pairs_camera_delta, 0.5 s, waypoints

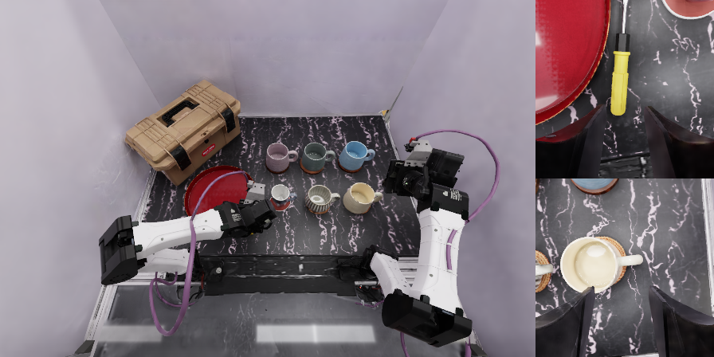R 405 13 718, 8 -28 96, 100 7 -7, 51. L -52 154 806, 12 -7 99, 98 14 -10, 34. Camera 852, -3 -51 -86

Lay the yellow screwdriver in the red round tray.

R: position x=+0 y=+0 z=+0 grip=+1 | L: position x=+4 y=+4 z=+8 rotation rx=-10.6 ry=-0.7 rz=+0.6 grip=-1
